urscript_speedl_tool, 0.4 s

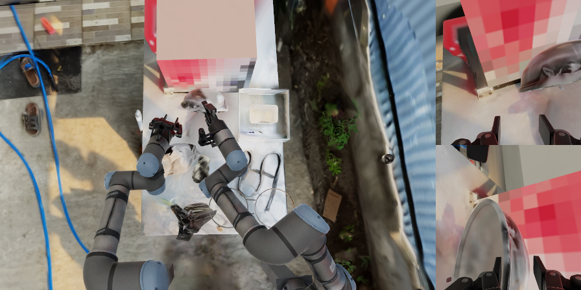R -53 1282 383, -43 38 82, 3 -90 43, 40. L -196 1295 332, 17 66 74, 96 7 -28, 47. Camera 1468, 0 99 17, 100 0 0

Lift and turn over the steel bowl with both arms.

speedl(in_tool([-0.019, 0.026, 0.031, -0.08, 0.23, -0.04]), a=5) # right
rq_move(254) # right
speedl(in_tool([0.003, 0.039, 0.050, 0.04, 0.05, 0.06]), a=5) # left
rq_move(111) # left
